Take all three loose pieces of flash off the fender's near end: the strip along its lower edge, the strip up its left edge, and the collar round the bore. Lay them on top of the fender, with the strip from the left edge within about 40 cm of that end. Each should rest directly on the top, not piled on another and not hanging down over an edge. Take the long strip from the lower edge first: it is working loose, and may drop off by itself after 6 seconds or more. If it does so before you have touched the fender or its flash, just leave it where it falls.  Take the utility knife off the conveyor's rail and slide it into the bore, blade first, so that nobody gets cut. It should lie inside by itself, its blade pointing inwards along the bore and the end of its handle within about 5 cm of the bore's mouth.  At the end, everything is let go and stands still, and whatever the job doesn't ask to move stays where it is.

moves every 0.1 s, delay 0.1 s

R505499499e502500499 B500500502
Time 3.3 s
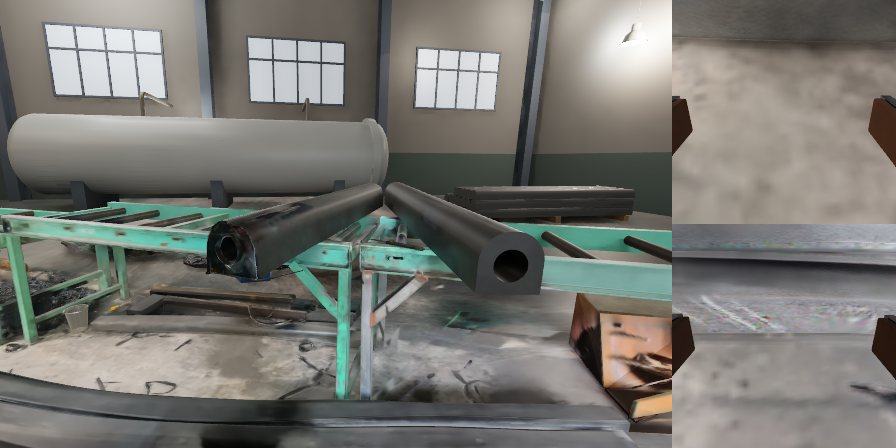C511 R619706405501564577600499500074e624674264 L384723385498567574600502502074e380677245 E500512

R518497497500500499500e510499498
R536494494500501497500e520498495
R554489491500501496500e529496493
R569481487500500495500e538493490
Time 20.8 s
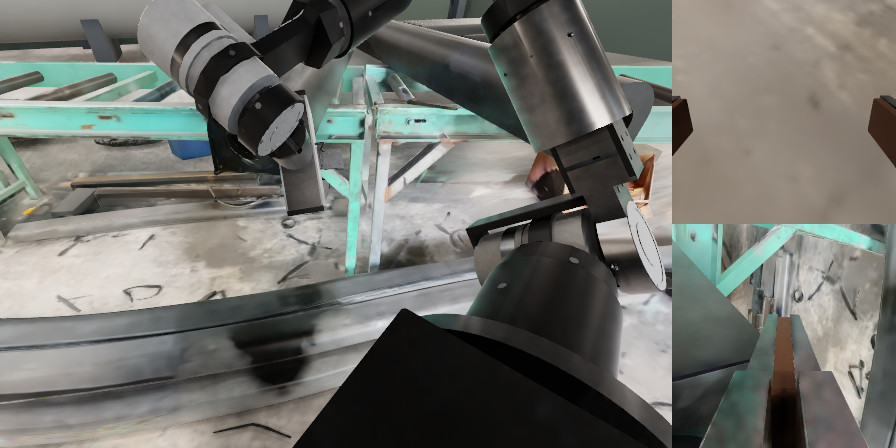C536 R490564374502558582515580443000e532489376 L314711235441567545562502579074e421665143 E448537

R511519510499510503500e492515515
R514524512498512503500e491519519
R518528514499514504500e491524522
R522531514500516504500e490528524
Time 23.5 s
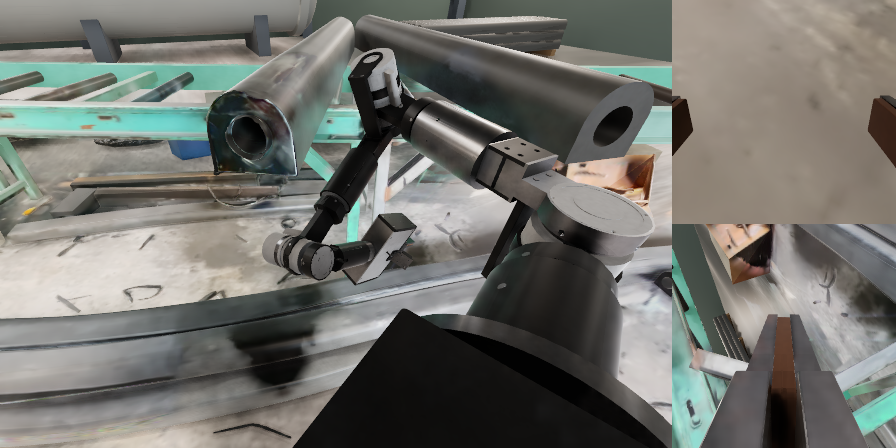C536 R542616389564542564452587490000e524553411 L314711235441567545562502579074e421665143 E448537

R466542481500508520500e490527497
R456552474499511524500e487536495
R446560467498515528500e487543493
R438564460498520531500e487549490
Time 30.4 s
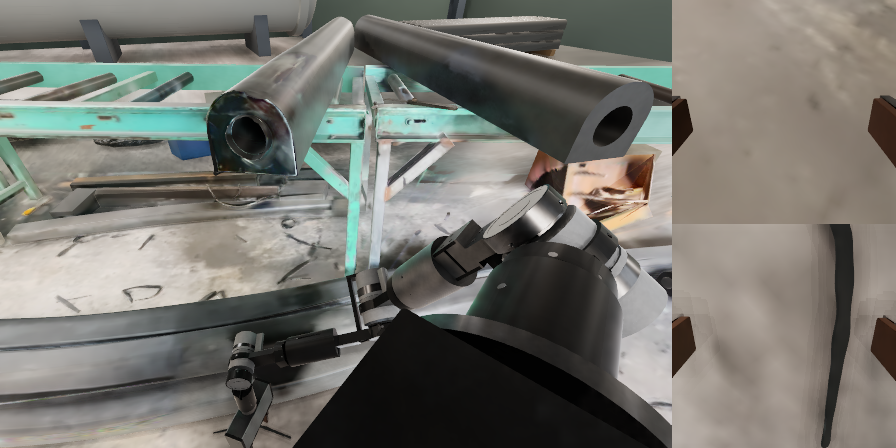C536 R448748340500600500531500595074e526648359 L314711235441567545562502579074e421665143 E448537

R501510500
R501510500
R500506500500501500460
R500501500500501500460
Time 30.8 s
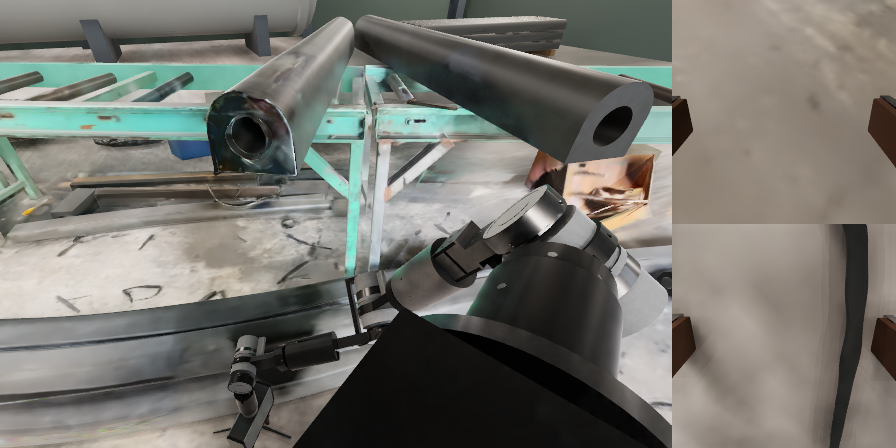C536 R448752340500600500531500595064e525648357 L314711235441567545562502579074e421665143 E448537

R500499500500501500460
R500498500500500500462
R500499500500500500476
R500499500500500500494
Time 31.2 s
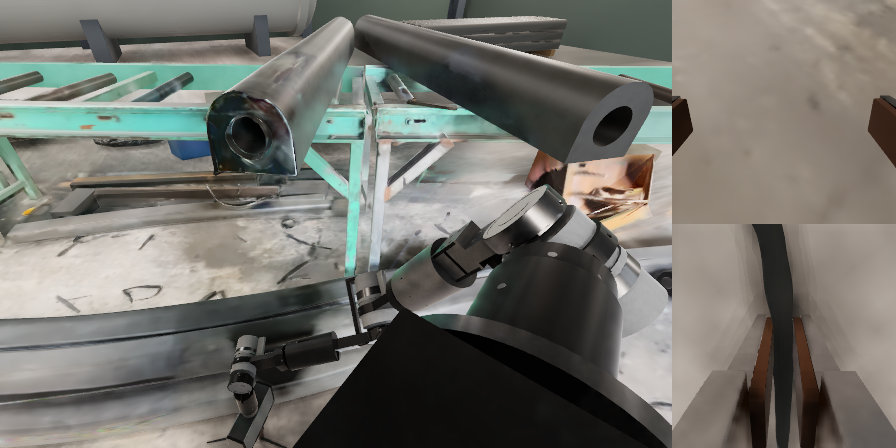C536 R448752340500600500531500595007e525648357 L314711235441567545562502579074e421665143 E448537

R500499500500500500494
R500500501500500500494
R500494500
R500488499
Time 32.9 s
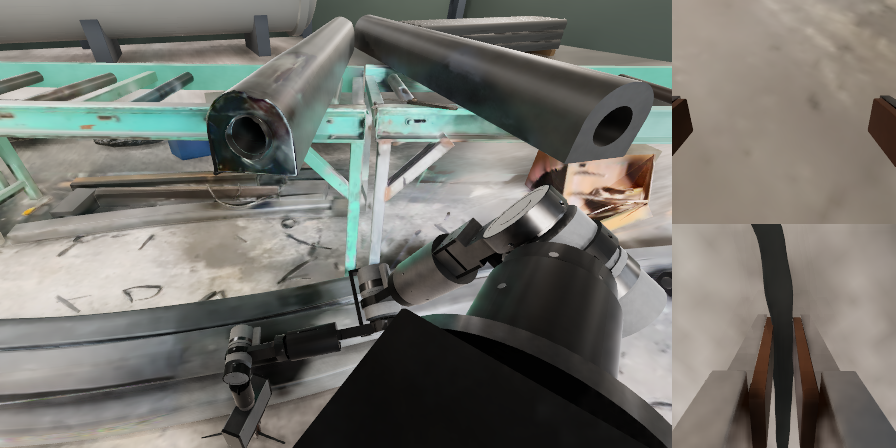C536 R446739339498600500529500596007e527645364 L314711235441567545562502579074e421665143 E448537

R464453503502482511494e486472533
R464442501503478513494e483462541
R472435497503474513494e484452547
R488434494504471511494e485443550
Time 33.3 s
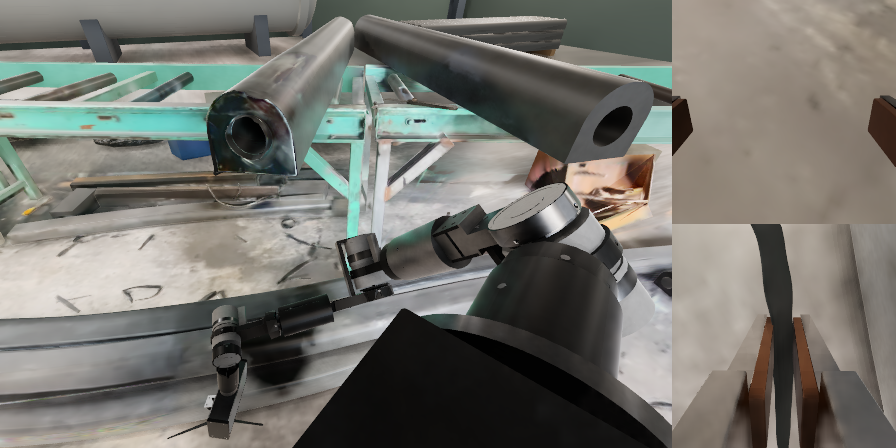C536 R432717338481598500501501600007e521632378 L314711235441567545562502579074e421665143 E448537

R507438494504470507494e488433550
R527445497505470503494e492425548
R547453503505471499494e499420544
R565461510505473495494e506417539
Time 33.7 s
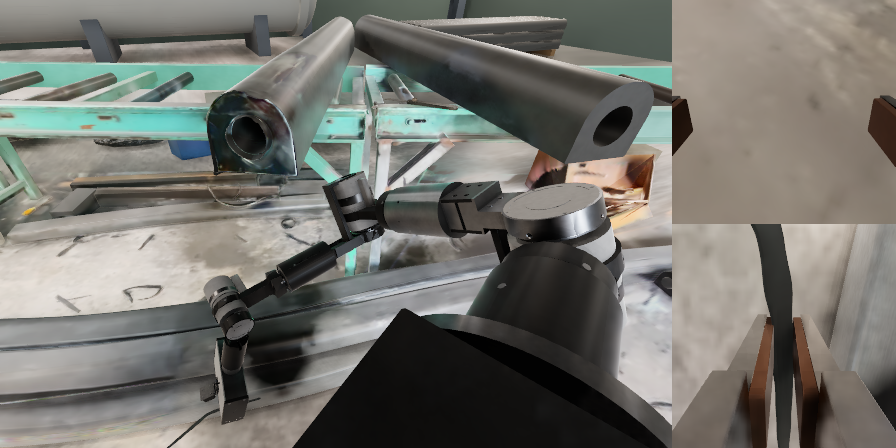C536 R439693335474596494457494590007e517604398 L314711235441567545562502579074e421665143 E448537

R578466518505477492494e512416533
R586470523504482489494e518419526
R587472525503486488494e522425519
R583473523502490488494e525433513
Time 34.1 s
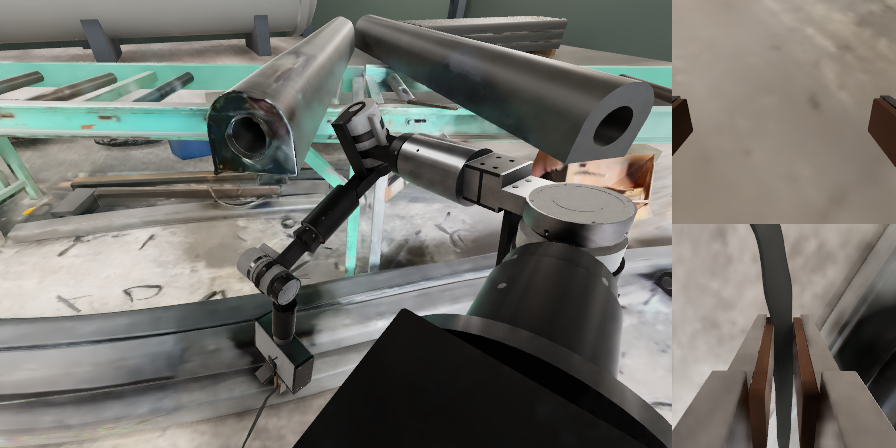C536 R474679341490599492430499572007e523570411 L314711235441567545562502579074e421665143 E448537

R575475520501494489494e525443508
R563479516500497490494e522454504
R546484511500499493494e517467502
R526490506501499496494e510482500
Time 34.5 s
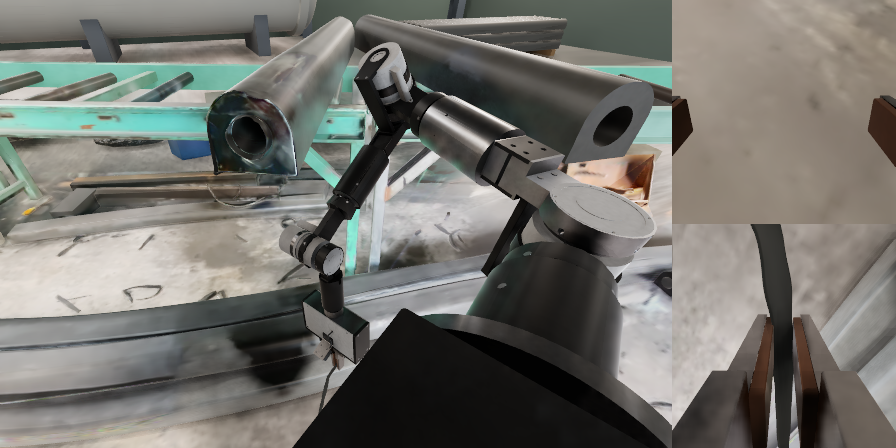C536 R504669348507600493425510566007e532548414 L314711235441567545562502579074e421665143 E448537

R509496502e503494500
hold
hold
hold
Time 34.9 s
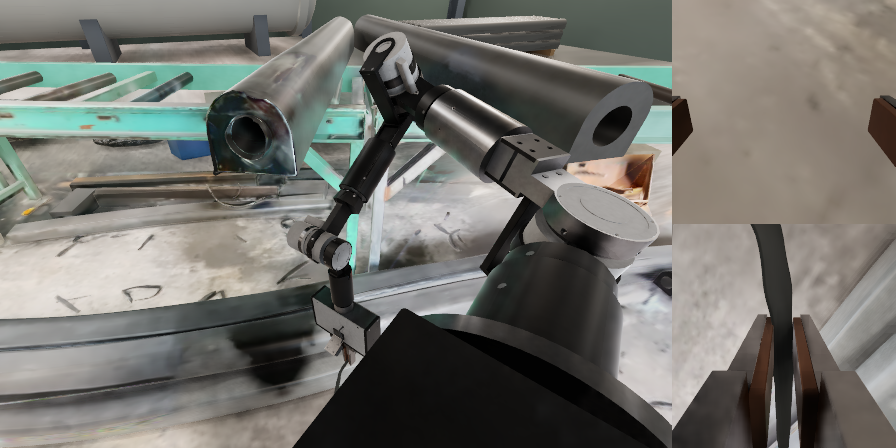C536 R508667349509599494425511565007e534543414 L314711235441567545562502579074e421665143 E448537

hold
R495495501500501501494e500496499
R481481502503504503494e495482494
R465462503507508505494e488465485
R454444502509511508494e485448476
R451430498511513510494e487436466
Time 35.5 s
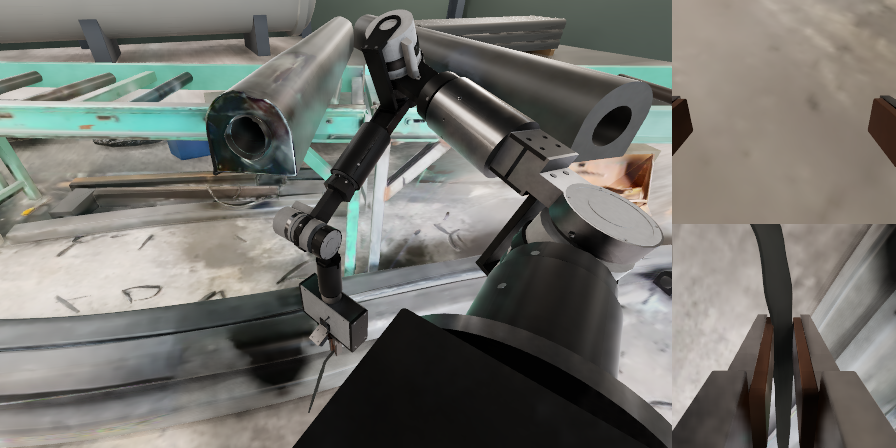C536 R498656349504600500431503572007e531533409 L314711235441567545562502579074e421665143 E448537

R455421493513514511494e490429456
R462416487514514512494e496425447
R473418482514514513494e503427440
R484425478513514513494e510434437
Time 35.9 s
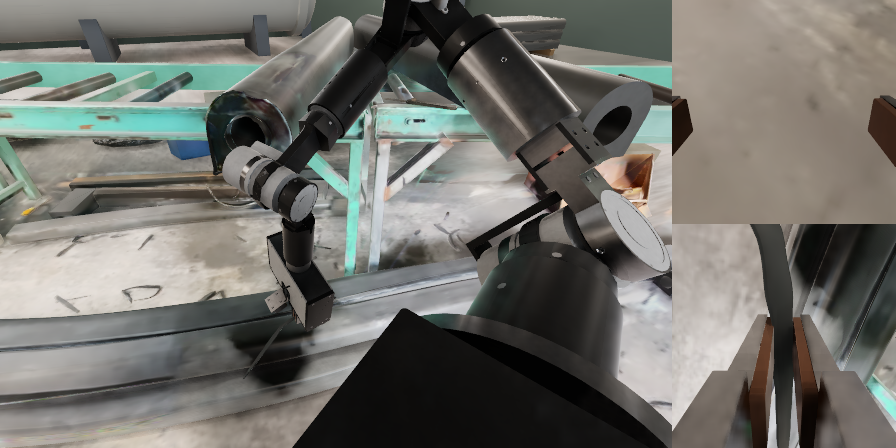C536 R481622346490598519450478584007e528504390 L314711235441567545562502579074e421665143 E448537

R493435477512513512494e514444438
R499448479510510510494e515456444
R502463484508508508494e514470457
R502479491505505505494e508483474
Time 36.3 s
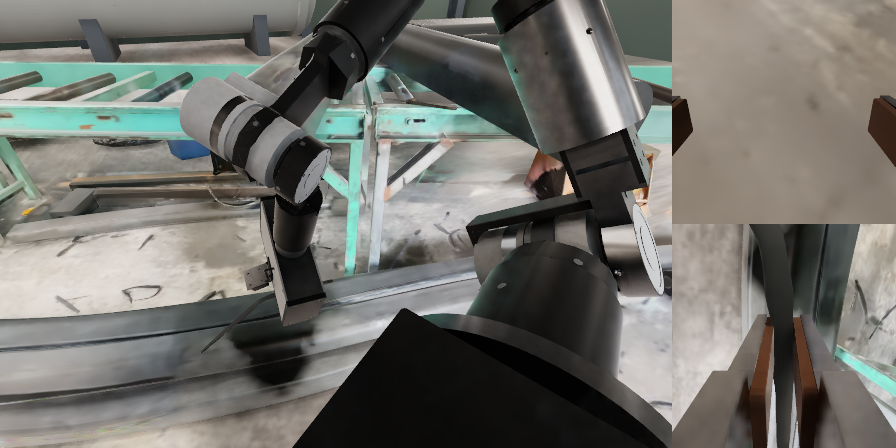C536 R479597337480590538471458586007e532483367 L314711235441567545562502579074e421665143 E448537

R501493496e503494490
hold
hold
hold
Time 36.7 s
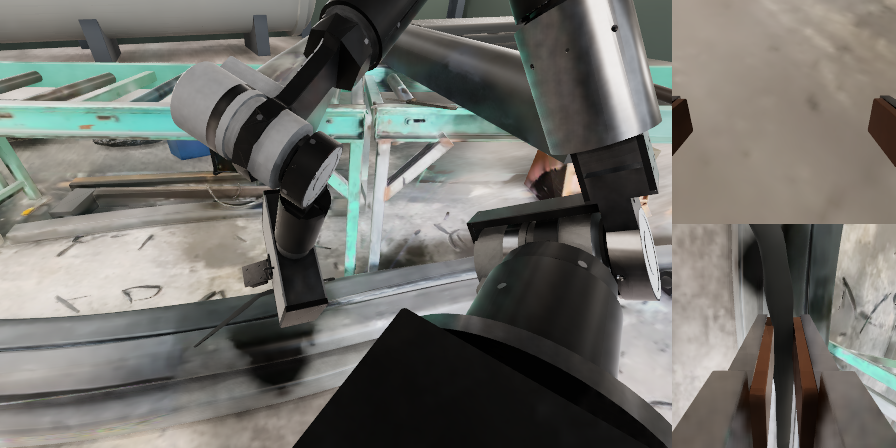C536 R479593335479589541475455585007e534479362 L314711235441567545562502579074e421665143 E448537

hold
R498498501e500501501
R491494502499503502494e501501504
R482489503497507504494e502502506
R475483505495510506494e503503510
R469477510494513507494e504505513
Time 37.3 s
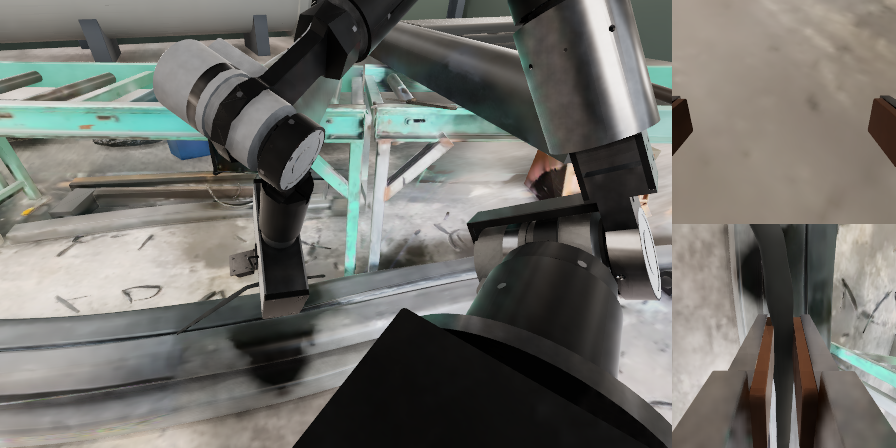C536 R474590336478589540483456588007e535480363 L314711235441567545562502579074e421665143 E448537

R464471515492516508494e505506515
R461466521491519510494e506507517
R460462528490521511494e506508518
R461458536489523511494e507509520
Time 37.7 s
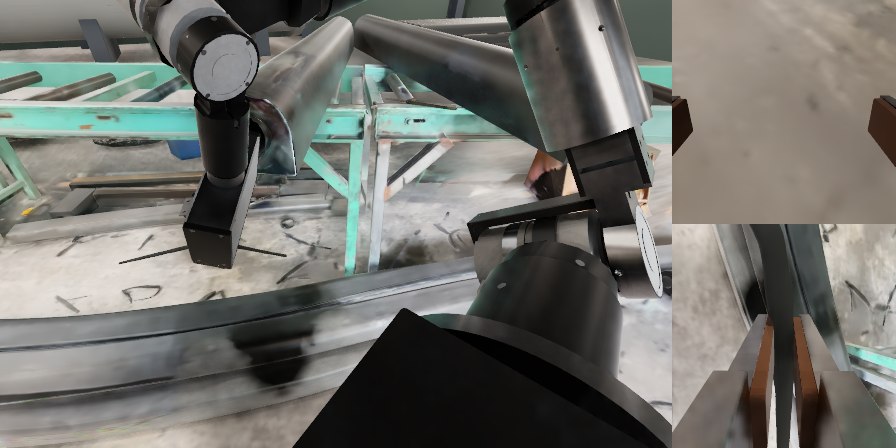C536 R458576344475590535512467594007e537482370 L314711235441567545562502579074e421665143 E448537

R464456545488525511494e507510520
R469455553487526510494e507511521
R475455562487527510494e508512522
R482457569486529511494e509513522
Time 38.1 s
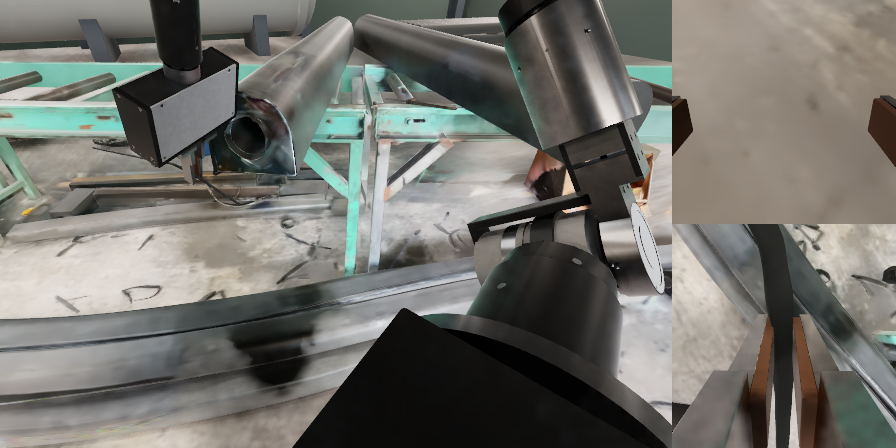C536 R444557365473592529551488585007e540487378 L314711235441567545562502579074e421665143 E448537

R491460574485529510494e510513522
R499464578485529509494e510514521
R507469579484529509494e511514520
R516474581485528509494e512514520
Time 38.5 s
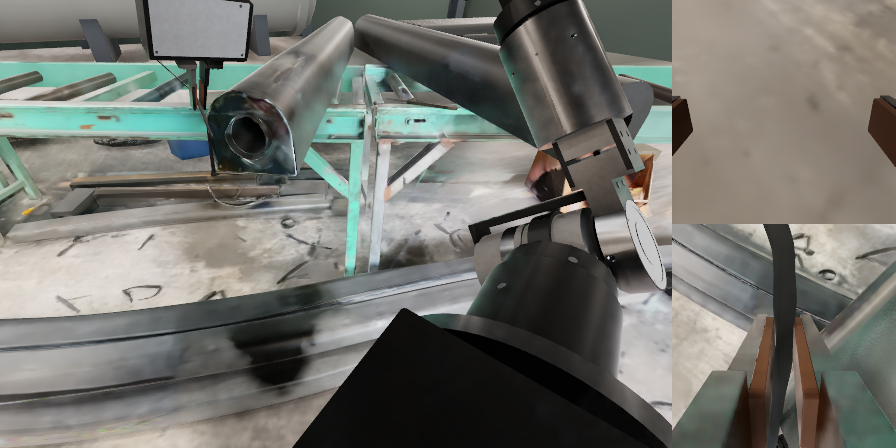C536 R441540397470593521582515555007e544492387 L314711235441567545561502579074e421665143 E448537

R524479579486527508495e512514518
R529484574486525507500e511514517
R533489568486524507500e510513515
R535493562486522507500e511512514
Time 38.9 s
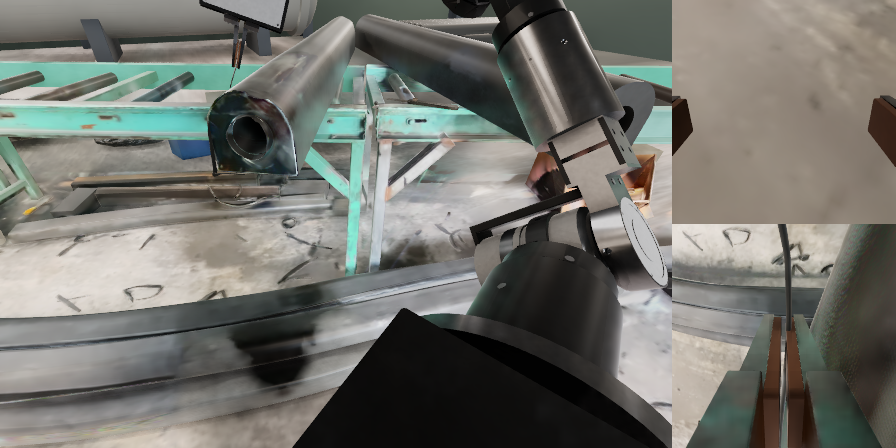C536 R452531430465593513593533514002e549498395 L314711235441567545562502579074e421665143 E448537

R535496555488520506500e509511512
R534499546490518505499e508510510
R531501537491515504499e507509509
R525501529493512503499e505507507
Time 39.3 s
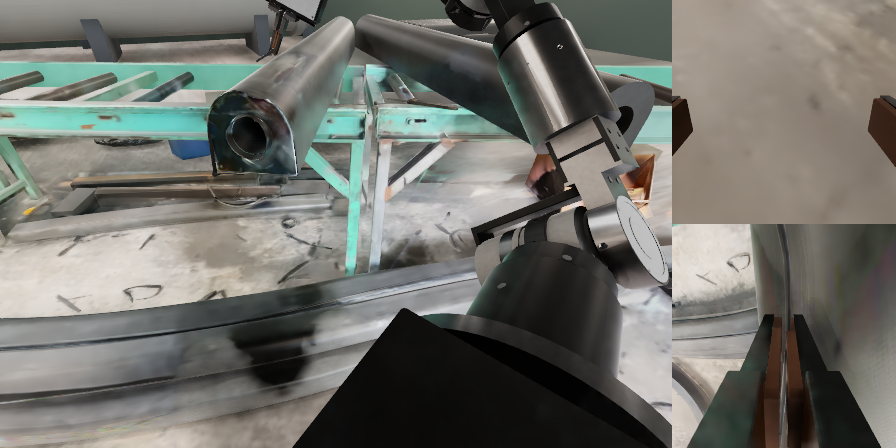C536 R467530451461592508589540481002e553502399 L314711235441567545562502579074e421665143 E448537

R518501521495508503499e503505505
R511501512497504502499e503503503
R504501504e501501501
hold
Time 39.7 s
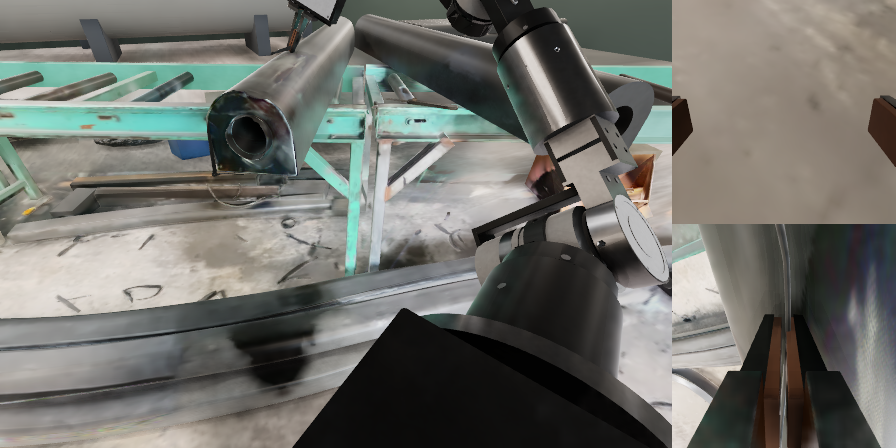C536 R474530459458591506586542469001e555504401 L314711235441567545562502579074e421665143 E448537

hold
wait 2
R500495501502500501499
R500490501504500501499
R501488500505500502499
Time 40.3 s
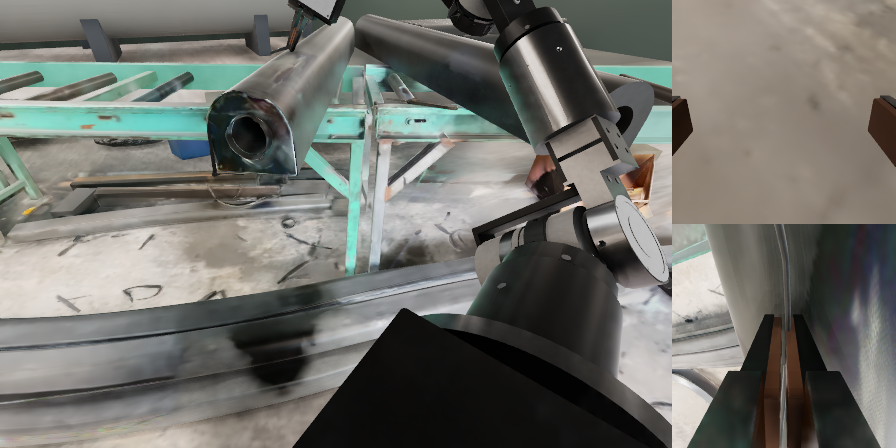C536 R474529459458590508585543470001e556504401 L314711235441567545562502579074e421665143 E448537

R500488500505500502499
R501493500513480498499
R500498500521460494499
R500500500522455493499
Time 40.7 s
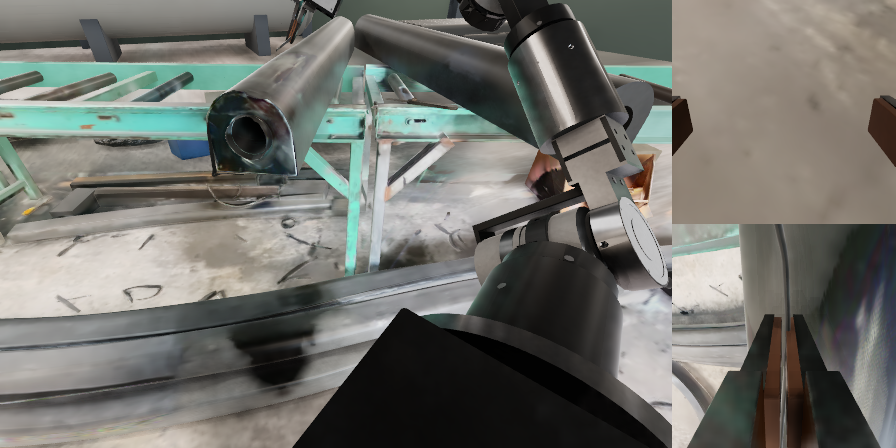C536 R474525459456589513589545497001e559502400 L314711235441567545562502579074e421665143 E448537

R500500500522455494499
R500500500523455494499
R500500500523455493499
R500500500522455493500
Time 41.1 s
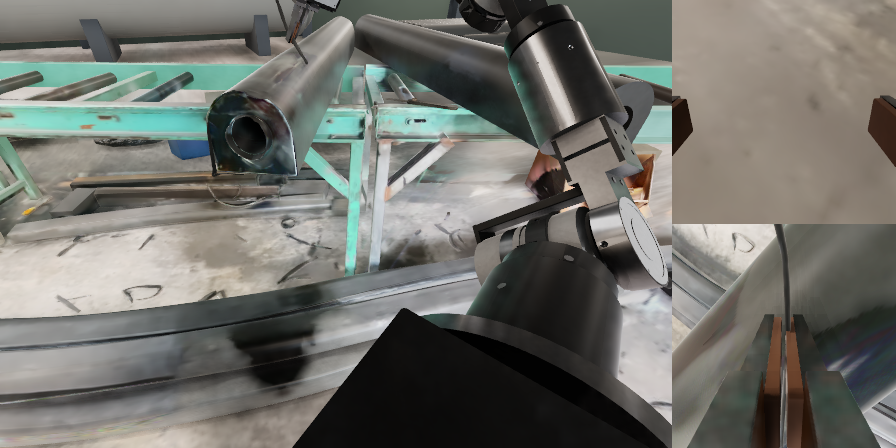C536 R474525459456589514568523569001e559503401 L314711235441567545562502579074e421665143 E448537

R500500500522455494500
R500500500523455494500
R500500500523455493499
R500500500523455493500
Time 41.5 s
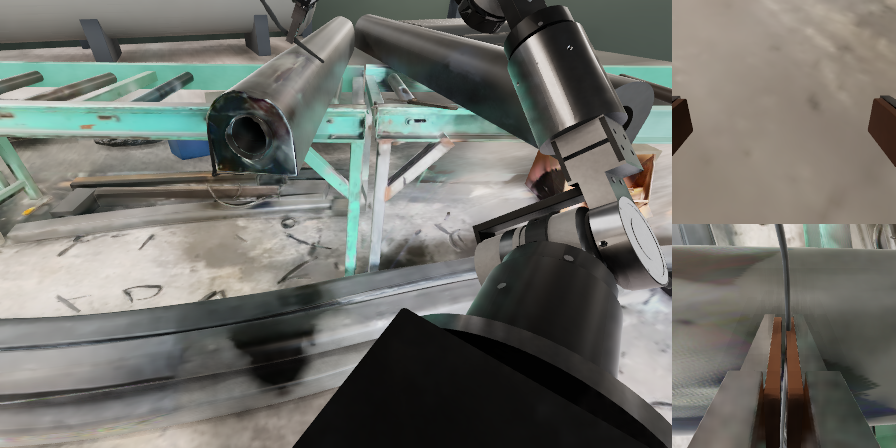C536 R474525459456589514506488599001e559503401 L314711235441567545562502579074e421665143 E448537

R499500500522455494500
R500500500522455494499
R500500500523455493500
R500500500523455493500
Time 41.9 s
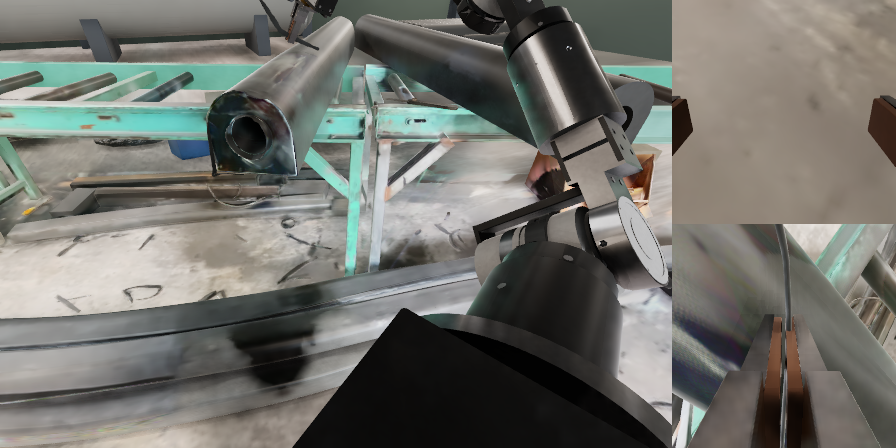C536 R474525459455588514440459569001e559504401 L314711235441567545562502579074e421665143 E448537

R500500499522455494500
R499501505515477498500
R498501511507498502500
R500500507503501501500
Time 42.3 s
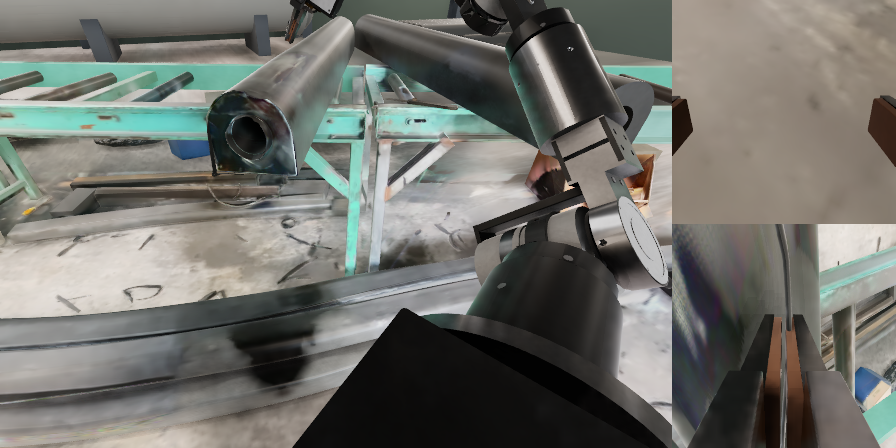C536 R473525460454587516416451522001e561504402 L314711235441567545562502579074e421665143 E448537

R499500507502501501500
R498501509503502503500
R499502508503502502500
R500501508503501502500
